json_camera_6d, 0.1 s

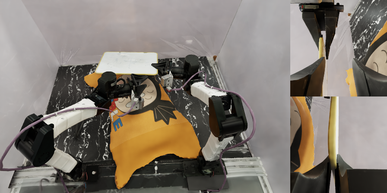R 42 -149 834, -98 -12 15, -1 -74 -67, 6. L 0 -66 785, 94 -18 29, -3 80 60, 42. Camera 882, -3 -57 -82
{"right": {"position": [0.042, -0.149, 0.834], "rotation": [-0.193, 0.663, -0.723, -0.009, -0.738, -0.675], "gripper": 0.006}, "left": {"position": [0.000, -0.066, 0.785], "rotation": [0.337, 0.577, -0.744, -0.030, 0.796, 0.604], "gripper": 0.042}}

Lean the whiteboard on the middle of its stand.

{"right": {"position": [0.043, -0.147, 0.838], "rotation": [-0.203, 0.652, -0.730, -0.011, -0.747, -0.665], "gripper": 0.000}, "left": {"position": [0.005, -0.081, 0.770], "rotation": [0.319, 0.617, -0.719, 0.008, 0.757, 0.653], "gripper": 0.042}}
